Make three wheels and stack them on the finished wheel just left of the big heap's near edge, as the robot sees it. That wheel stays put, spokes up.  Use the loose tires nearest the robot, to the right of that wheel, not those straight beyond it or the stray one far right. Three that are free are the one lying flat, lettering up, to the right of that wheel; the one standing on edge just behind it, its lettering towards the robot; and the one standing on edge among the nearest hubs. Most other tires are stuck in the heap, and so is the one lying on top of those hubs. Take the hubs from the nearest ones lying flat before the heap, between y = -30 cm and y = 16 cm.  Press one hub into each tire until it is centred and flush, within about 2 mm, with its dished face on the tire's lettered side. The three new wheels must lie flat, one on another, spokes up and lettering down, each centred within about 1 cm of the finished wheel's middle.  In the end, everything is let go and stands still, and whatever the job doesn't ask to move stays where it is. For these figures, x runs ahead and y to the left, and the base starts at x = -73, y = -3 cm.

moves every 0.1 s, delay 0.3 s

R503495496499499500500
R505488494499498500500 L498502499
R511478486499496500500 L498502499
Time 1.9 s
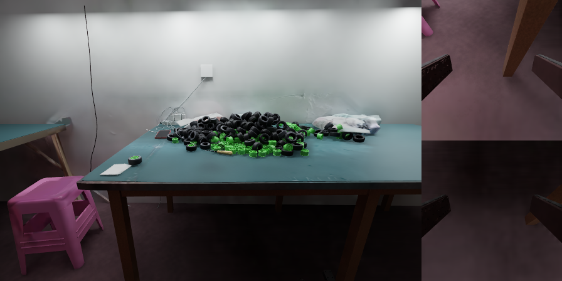C517 R601679379497569573600501503094e608638256 L400689366498565576600501502094e398640239 E500517

R516470478498494500500 L498501499
R521462472496493499500 L498501499
R523458468495492499500 L499501499
R525456469496491499500 L499501498
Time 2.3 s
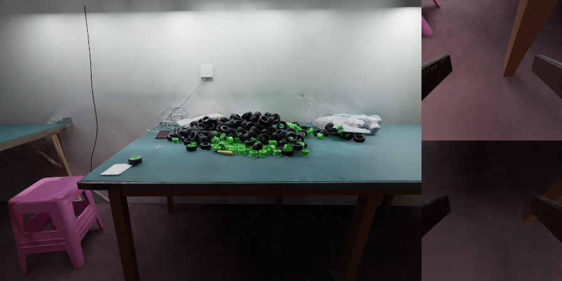C517 R604673373494571571600501508094e614637254 L400689366498565576600501502094e398640239 E500517

R526455471496491499500 L499500498
R526453479496492499500
R527450486497492498500 L500500499
R528448491497492498500 L500501498499500500500
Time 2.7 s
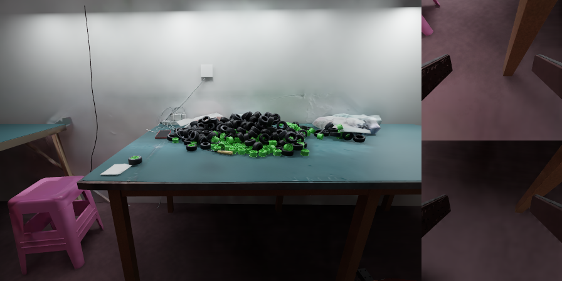C517 R614657359486576563598501520094e629632254 L400689366498565576600501502094e398640239 E500517

R529446497497493498500 L499501498
R530445498497493498500
R529444498498493499500 L500500499
R525450499498494499500
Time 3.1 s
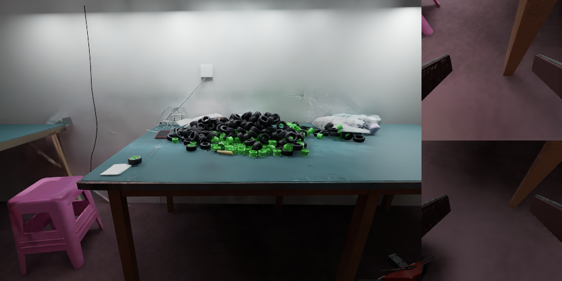C517 R626636353481581556595501532094e644622263 L399689365498565576600501503094e398640239 E500517

R522456499498494498500
R516469499499496499500
R510479500500498500500 L500500499
R504490500
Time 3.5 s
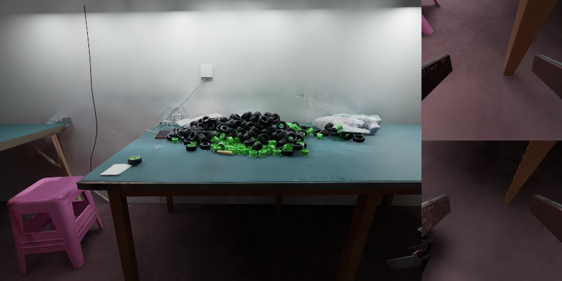C517 R637615352477584550591501541094e653607275 L399689365498565576600501503094e398640239 E500517

R500496501
R500498501
R500497500
R500497500
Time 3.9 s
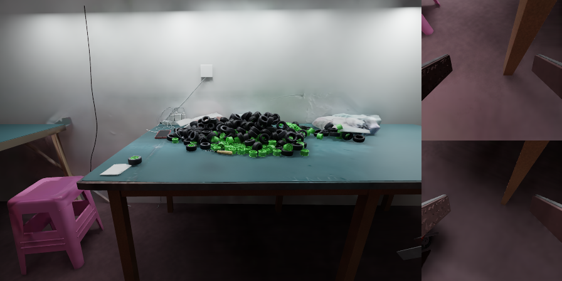C517 R641608352476584548590501543094e655600280 L399689365498565576600501503094e398640239 E500517

R500498501
hold
R499492500e500493500 L500492500e499493501
R500485500e500486500 L500486500e500486501
R500482500e500482500 L500482500e500482501
R500482500e500483499 L500482500e500482501
R500482500e500483500 L500482500e500482501
R500482500e500483500 L500482500e500482501
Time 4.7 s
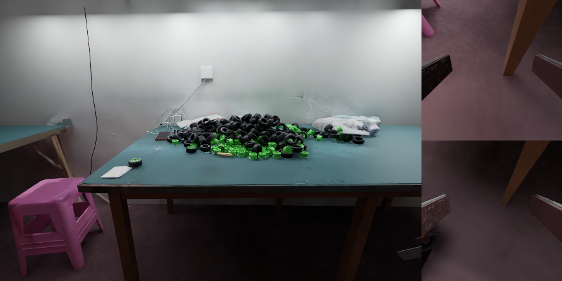C518 R639612350476584549591501542094e652603278 L397692367499565576600501501094e394644241 E500517

R500482500e500483500 L500482500e500482502
R500482500e500482500 L500482500e500482502
R500482500e500482499 L500482500e500482502
R500482500e500482500 L500482500e500482502
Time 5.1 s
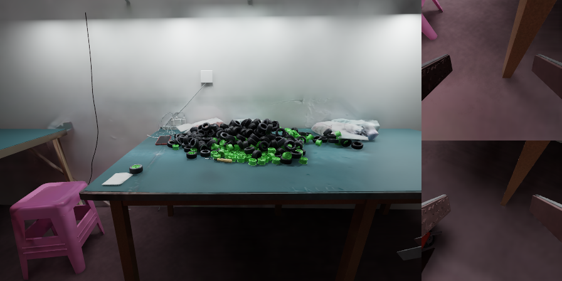C517 R637612352476584548590501544094e652604281 L396692365497565576600501503094e395644238 E500517

R500482501e500483500 L500482500e500482502
R500482501e500483500 L500483500e500482502
R501481500e500483500 L500482500e500482502
R500482500e500483499 L500482500e500482502
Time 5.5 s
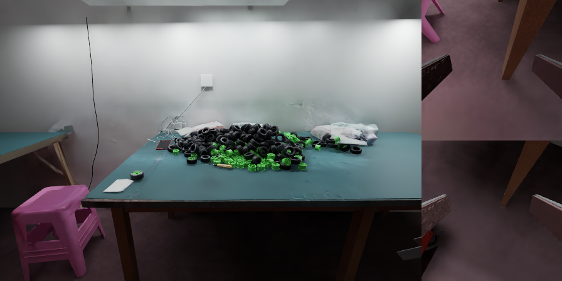C517 R642611347476584548590501544094e656603275 L400692360498565576600501502094e399643234 E500517

R500482500e500483499 L500482500e500482502
R500482500e500483499 L500482501e500483502
R500482500e500483500 L500482500e500483502
R500482500e500483499 L500482500e500482501
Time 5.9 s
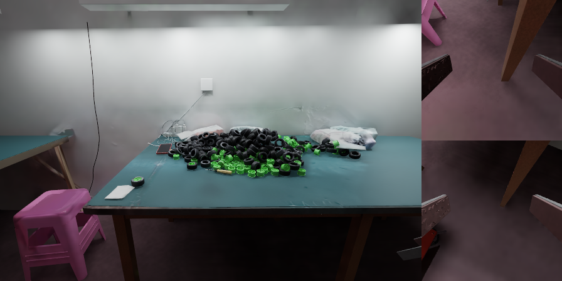C517 R640610348476584549590501543094e654602277 L399691364498565576600501501094e396642238 E500517

R500482500e500483499 L500483500e500482501
R500482500e500483500 L500482500e500482501
R500482500e500483500 L500482500e500482501
R500482500e500483500 L500482500e500482502
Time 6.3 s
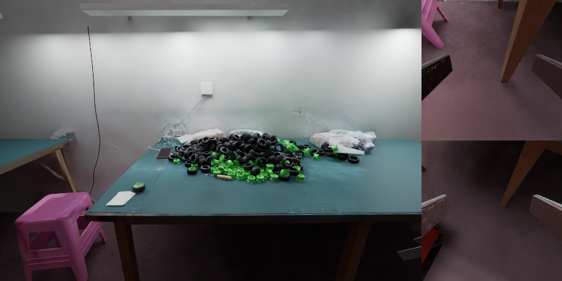C517 R639610349477584549591501542094e652602277 L397690366499565576600501501094e394642240 E500517

R500482500e500483500 L500482500e500482502
R500482500e500483500 L500482500e501482502
R500482500e500483499 L500482500e501482502
R500482500e500483499 L500482501e500482502
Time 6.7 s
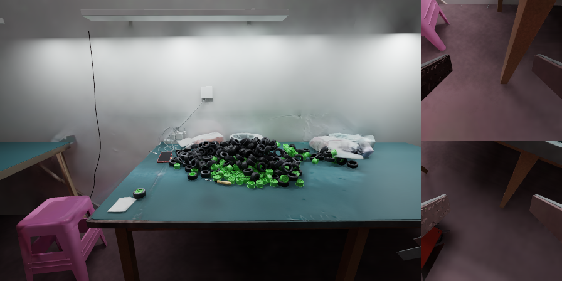C517 R638612346477584549591501542094e652603275 L397692365499565576600501500094e393644239 E500517

R500482500e500483500 L500482501e500482502
R500482501e500483500 L500482500e500482501
R500482501e500483499 L500482500e500482501
R500482500e500483499 L500482500e500482501
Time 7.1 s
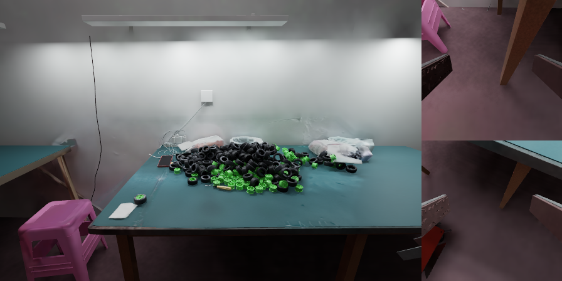C518 R636610350476584549590501543094e650602279 L395690367499565576600501501094e392642240 E500517

R500482500e500483499 L500482500e500483501
R500482500e500483500 L500482500e500483501
R500483500e500483499 L500482500e500482501
R501482500e500483499 L500482500e500482501
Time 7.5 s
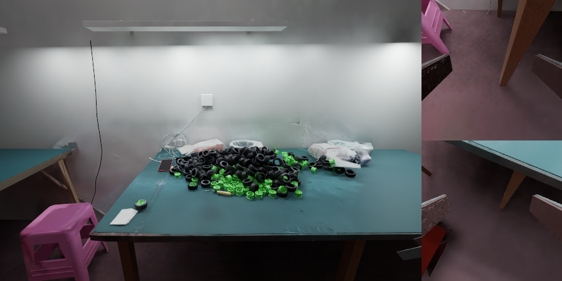C516 R640610349476584548590501543094e654602278 L398690365498565576600501502094e396642238 E500517

R501482500e500483500 L500482500e500482501
R500482500e500483500 L500483500e500482501
R499482500e500483500 L500482500e500482502
R500482500e500483500 L500482500e500482502
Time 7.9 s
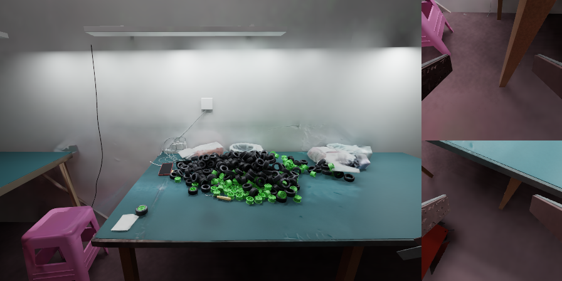C518 R641613351476584549590501543094e655605279 L400693367498565576600501501094e397645240 E500517

R500482500e500483500 L500482501e500482502
R500482500e500483499 L500482500e500482502
R500482500e500483499 L500482500e500482501
R500482500e500483500 L500482500e500482501
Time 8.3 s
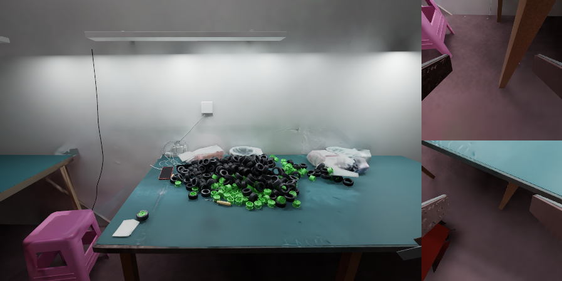C518 R639610347476584548590501543094e653602275 L397690362498565576600501502094e395642236 E500517

R500482500e500483500 L500482500e500483501
R500483500e500483500 L500482500e501483501
R500483500e500483499 L500482500e500482501
R500482501e500482500 L500482500e500482502
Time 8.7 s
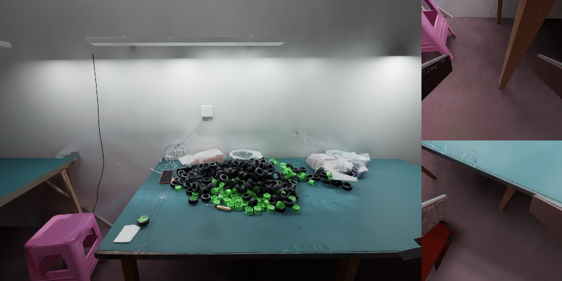C517 R641606347477584549590501543094e655597276 L400686364499565576600501501094e396638238 E500517

R500482500e500482500 L500482500e500482502
R500482500e500483500 L500483500e500482502
R500488500e500489500 L500489500e500488502
R500495500e500496500 L500495500e500496502
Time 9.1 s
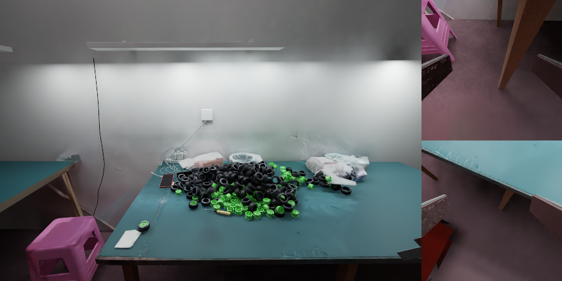C518 R639612351476584548590501544094e653605280 L397693365498565576600501502094e395645239 E500517

Re500500499 Le500499502
Re500500499 Le500499502
Re499500499 Le501499502
Re499500499 Le501499502
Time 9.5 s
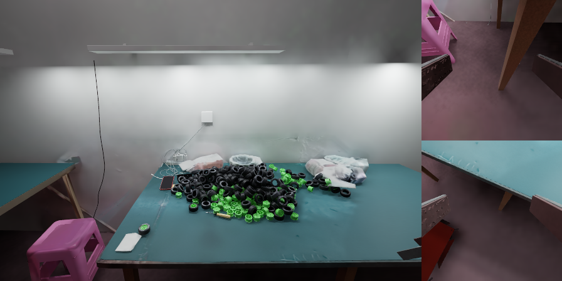C518 R643615346476584548590501543094e657607275 L402695362498565576600501501094e399647235 E500517

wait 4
B504503505
B509505510
B513507514
B516509515
B516509516
B516509516
B516509516
B516509517
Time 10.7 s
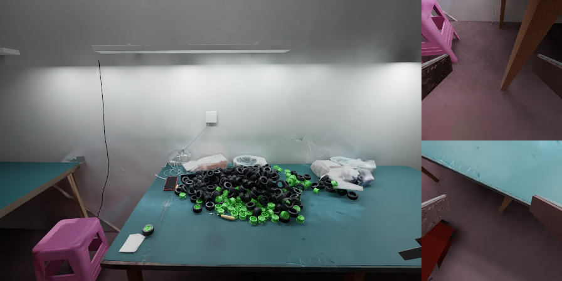C517 R637609354477584549591500542094e651601283 L395690371499565576600501501094e392642245 E500517

B516509517
B516509517
B516509516
B516509516
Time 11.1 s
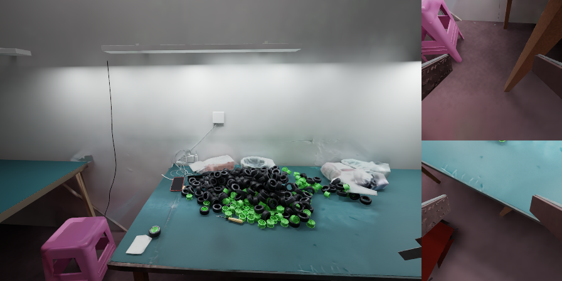C517 R637609356476584548590500544094e652601284 L395689368497565576600501503094e395641241 E500517

B516509516
B516509517
B516509517
B516509517
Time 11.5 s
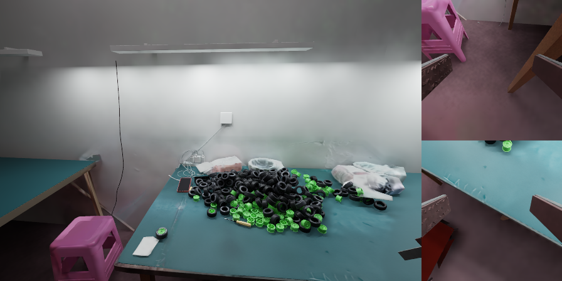C518 R640613345478584549591500541094e653605273 L399693365500565576600501500094e394646239 E500517

B516509517
B517509517
B517509516
B517509516
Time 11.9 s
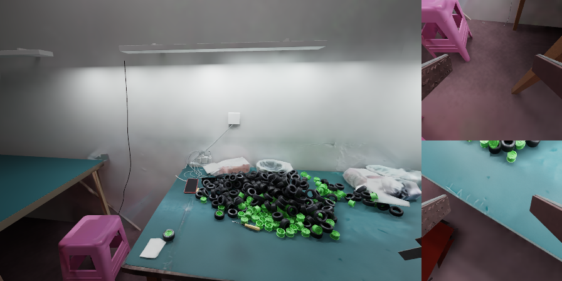C517 R636610350477584549590500543094e650602279 L394691367499565576600501501094e392643240 E500517

B516509516
B516509516
B516509517
B516509517
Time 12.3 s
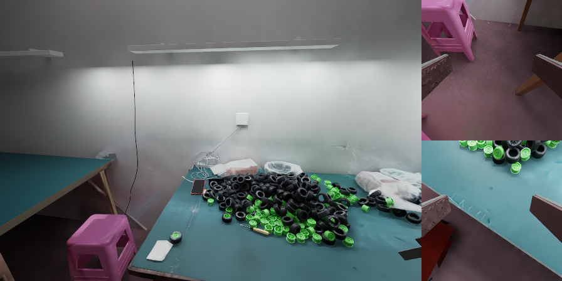C517 R641610350477584549590500543094e655602278 L399690365498565576600501501094e396643239 E500517

B516509517
B516509517
B516509517
B516509516
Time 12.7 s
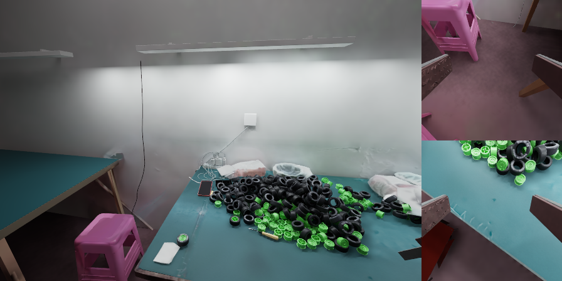C517 R640612355476584548590500544094e654603284 L398692369498565576600501502094e396644242 E500517

B516509516
B517509516
B517509517
B517509517
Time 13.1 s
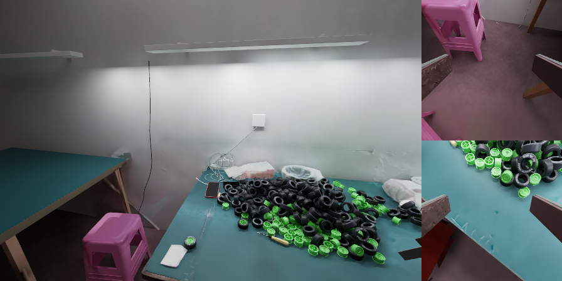C518 R638610349477584549591500542094e651602277 L396691366499565576600501501094e393643239 E500517

B516509517
B516509517
B516509516
B516509516
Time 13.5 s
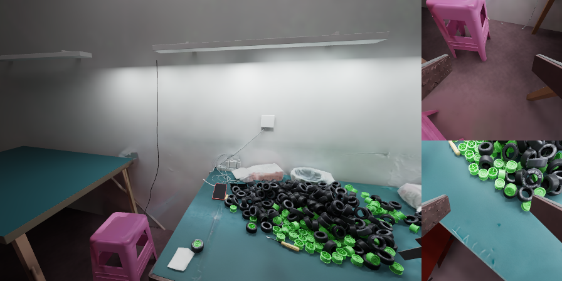C517 R640613345477584549590500543094e653605273 L398693361499565576600501501094e395645235 E500517

B516509516
B516509516
B516509517
B516509517
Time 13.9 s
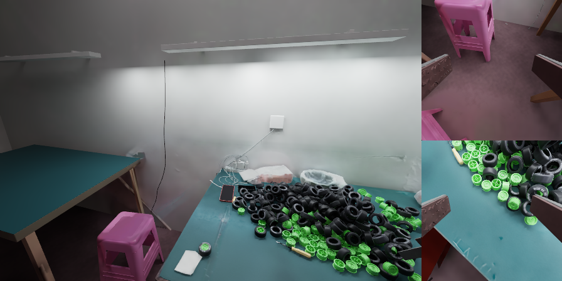C517 R640610351477584548590500543094e654602280 L398691366498565576600501502094e396643239 E500517

B517509517
B517509517
B517509516
B516509516
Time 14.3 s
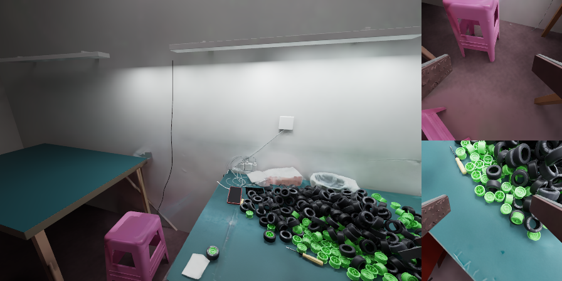C517 R639611351476584548590500543094e653603279 L397691365498565576600501502094e395644239 E500517

B516509516
B516509517
B516509517
B517509517
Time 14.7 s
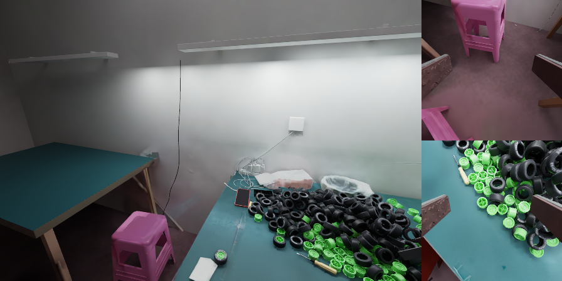C517 R639612348477584549590500543094e653604276 L397693363498565576600501501094e395645237 E500517

B517509517
B517509516
B516509516
B516509516
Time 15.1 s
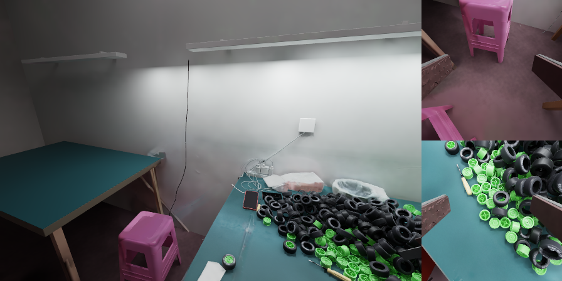C517 R637609350477584549590500543094e651601279 L395689365498565576600501502094e393642239 E500517

B512506512
B507504507
hold
hold
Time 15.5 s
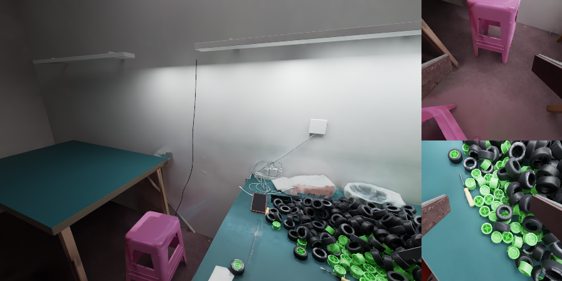C517 R642613355477584549590500543094e656605283 L400693371498565576600501502094e398645244 E500517

hold
hold
E290625
E290625
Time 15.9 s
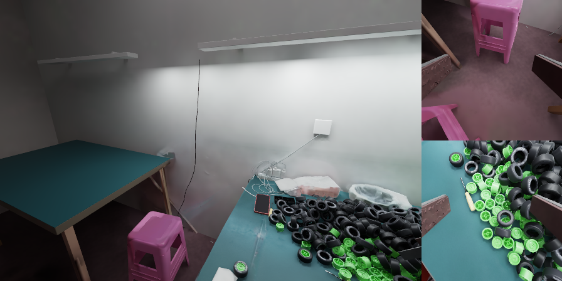C517 R640612347478584549591500541094e653604276 L399692367500565576600501500094e394644241 E500517

E336578
E406520
E475502
hold
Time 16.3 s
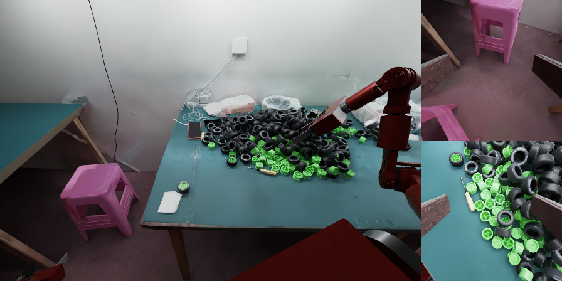C538 R586605394460584536566500575094e627597334 L357686314469565569591501541094e404638197 E474538

hold
R499507499501494501460
R499515498501489502460
R499531496500477504463
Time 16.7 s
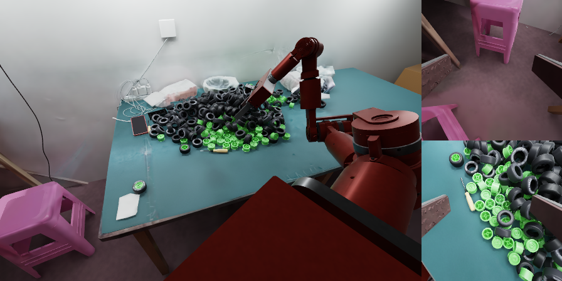C542 R531606409450584521539500592094e589598365 L340686260448565556574501568094e422638164 E458542

R499544494501466505481
R499552492499464505491
R498555492499464506500
R497544494498474505500
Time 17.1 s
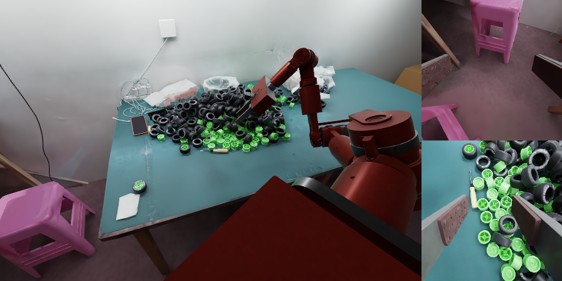C542 R530616408442581507511499599047e592601362 L340686260448565556574501568094e422638164 E458542

R497532496498484502500
R498518499500492501500
R498508499
R499503499
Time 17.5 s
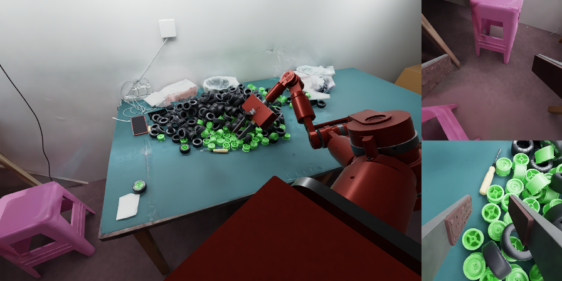C542 R530636405440577478466500594041e591602362 L340686260448565556574501568094e422638164 E458542

hold
hold
hold
R500502500
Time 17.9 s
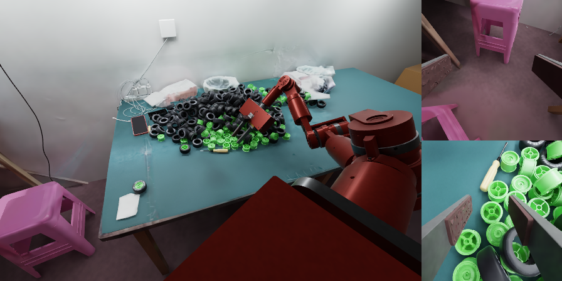C542 R529640405441577475462500592041e590602362 L340686260448565556574501568094e422638164 E458542

R499504500
R498508500
R498511500
R498512499
R498512499
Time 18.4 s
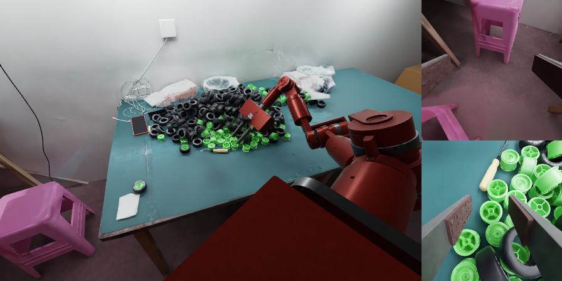C542 R529641405441577476462500593041e590603362 L340686260448565556574501568094e422638164 E458542

R499509499
R499506499
R499502500
hold
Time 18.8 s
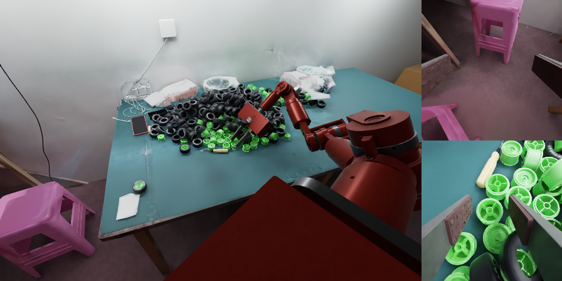C542 R528646405440576476462500593041e589604361 L340686260448565556574501568094e422638164 E458542

hold
hold
R501500500499500500460
R501500500499500499460
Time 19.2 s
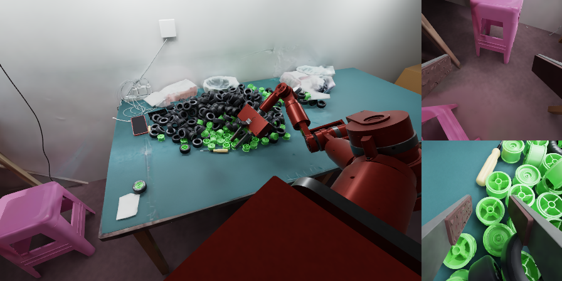C542 R528647404440576476462500593041e589605361 L340686260448565556574501568094e422638164 E458542

R500500500500500500470
R500500500500500500470
R500499500500500500470
R500495500
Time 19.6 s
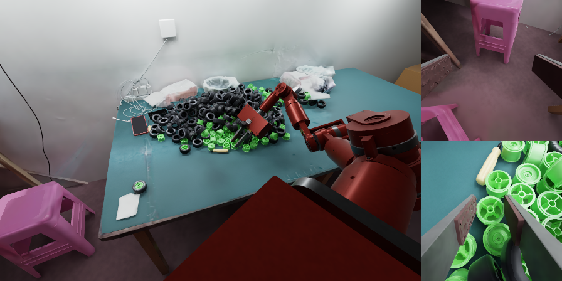C542 R528648404441577475462501592031e589604361 L340686260448565556574501568094e422638164 E458542

R500492500
R500486498
R500480496
R500484487
R500489478
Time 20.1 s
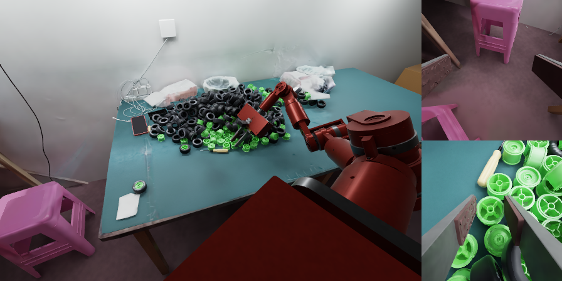C542 R528647404441577475462501592031e589604361 L340686260448565556574501568094e422638164 E458542

R500497471
R500503468
R501511476
R501517486
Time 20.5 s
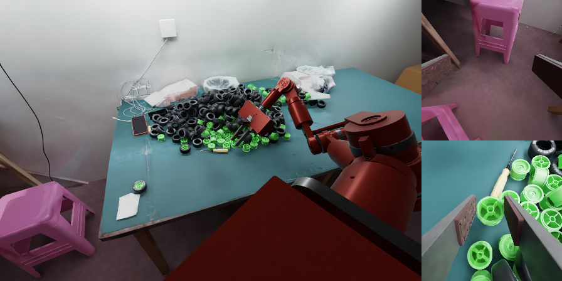C542 R527640397441577475462500592031e592606358 L340686260448565556574501568094e422638164 E458542

R500517493
R500515498
R500510499
R500505500499500499490
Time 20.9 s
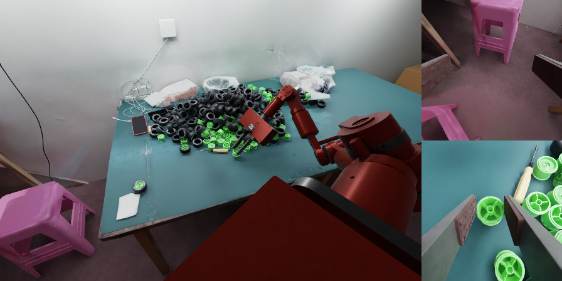C542 R528644389441577475462501592031e596612352 L340686260448565556574501568094e422638164 E458542

hold
hold
hold
hold
